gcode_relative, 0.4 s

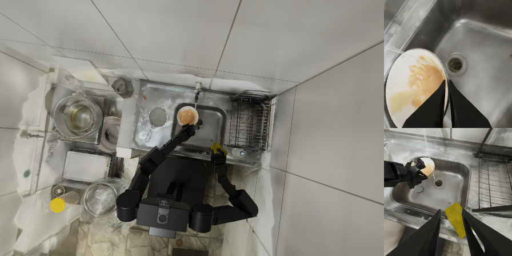R 368 -261 167, 68 19 -71, 27 -96 0, 40. L 523 -74 2, 56 -33 -76, -75 -59 -30, 8. Camera 410 -85 1566, 6 1 -100, 16 -99 0

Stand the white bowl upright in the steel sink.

T1 G91 G1 X0.0 Y0.0 Z0.0 A0.0 B0.0 C0.0 S40.2
T2 G91 G1 X2.2 Y-0.7 Z-21.1 A1.9 B1.2 C-0.1 S0.0
